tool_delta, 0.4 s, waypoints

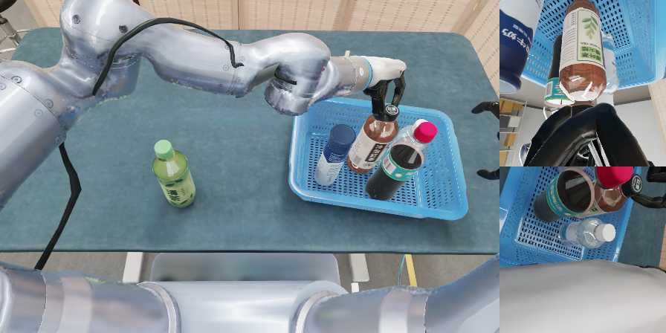R 404 450 315, -30 83 48, -14 -53 83, 96, tips -16 77 132, -24 158 132, -27 83 82, -42 84 70, -57 82 62. L 271 473 396, 54 71 -46, 64 1 77, 29, tips 15 98 114, 34 125 133, 32 80 79, 45 82 66, 61 82 59. Camera 666, 1 86 51, 100 -1 0

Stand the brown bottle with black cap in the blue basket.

L507501503500501500471t500500500
